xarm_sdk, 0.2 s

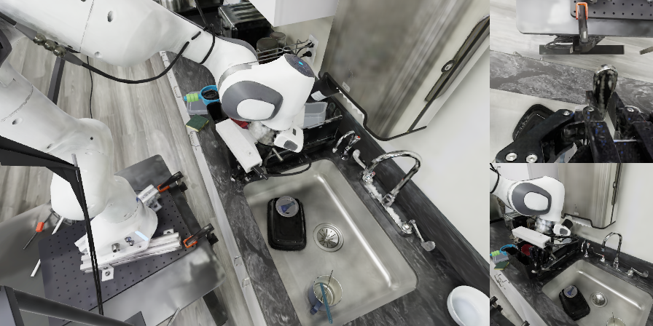R 329 -145 242, -32 8 -94, 0 100 9, 18. Camera 120 -489 841, 32 51 -80, 85 -53 0
arm.set_servo_cartesian([328.9, -144.6, 241.6, 174.8, -18.4, -178.6])
arm.set_gripper_position(169)

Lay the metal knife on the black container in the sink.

arm.set_servo_cartesian([353.0, -172.6, 196.9, 176.7, -13.0, -178.6])
arm.set_gripper_position(0)
